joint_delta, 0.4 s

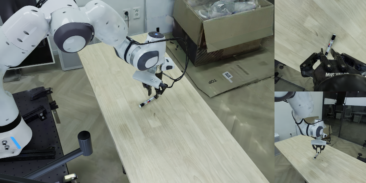R joints -12 48 17 -99 -24 143 -15, 653 43 54, -1 -3 -100, -56 83 -2, 39. Camera 177 -853 1045, 29 66 -69, 92 -40 0

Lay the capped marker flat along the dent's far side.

R537474476468552522667527
